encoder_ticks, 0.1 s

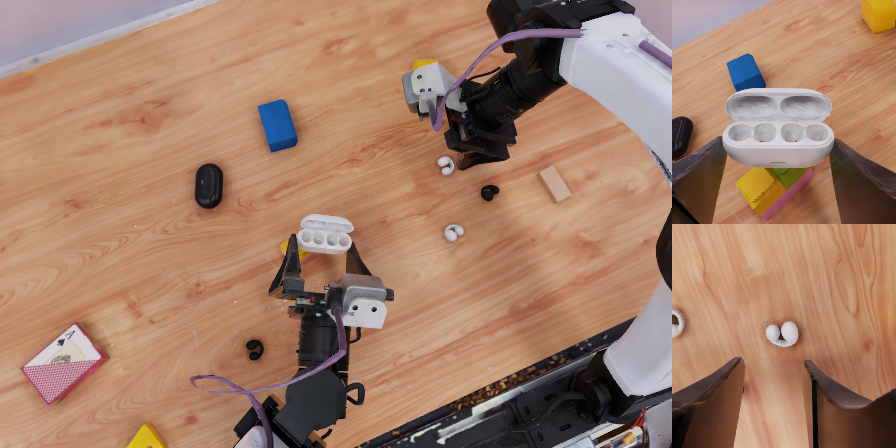R joints -5 112 85 -62 -33 -78, 362 -274 65, 5 54 -84, 96 -25 -11, 41. L joints -64 114 39 77 -37 17, 298 -49 107, 90 -44 1, -42 -87 -27, 68. Camera 157 -6 755, 24 -10 -96, -39 -92 0
1993,3327,3011,1346,1669,1159,41,1319,3343,2487,2923,1623,2238,68

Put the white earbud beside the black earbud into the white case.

1965,3331,2982,1361,1620,1039,42,1319,3343,2487,2923,1623,2238,55
